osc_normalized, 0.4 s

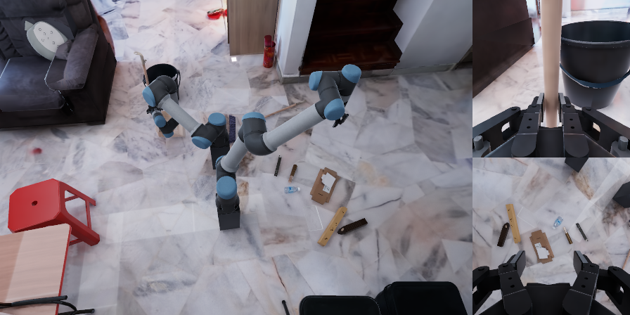R 521 -159 906, -5 -2 -100, -56 83 1, 60. L -480 660 278, -27 89 -36, 96 26 -8, 17. Camera -50 -978 1971, 8 53 -84, 99 -14 0

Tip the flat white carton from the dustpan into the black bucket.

[0.000, 0.000, 0.000, 0.000, 0.000, 0.000, -0.42, -0.001, -0.001, -0.009, 0.000, 0.000, 0.000, 1.00]
